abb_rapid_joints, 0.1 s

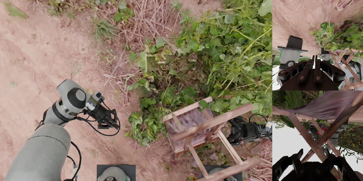R joints -24 37 -13 -137 58 71 -2, 309 -252 272, 4 99 14, -100 5 -6, 90. L joints 13 28 3 -126 -26 93 -12, 314 272 218, -63 -62 -46, 70 -71 0, 7. Camera 487 145 1055, 3 3 -100, -1 -100 -3
T_ROB_R: MoveAbsJ [-24.5,36.9,-13.2,-137.3,57.9,71.4,-2.3], vmax, fine, tool0;
T_ROB_R: g_MoveTo 89.5;
T_ROB_L: MoveAbsJ [13.4,27.7,2.6,-125.6,-25.6,92.6,-11.9], vmax, fine, tool0;
T_ROB_L: g_MoveTo 7.4;

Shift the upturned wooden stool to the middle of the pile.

T_ROB_R: MoveAbsJ [-20.6,32.9,-13.0,-134.7,52.4,74.8,-0.5], vmax, fine, tool0;
T_ROB_R: g_MoveTo 89.6;
T_ROB_L: g_MoveTo 7.9;
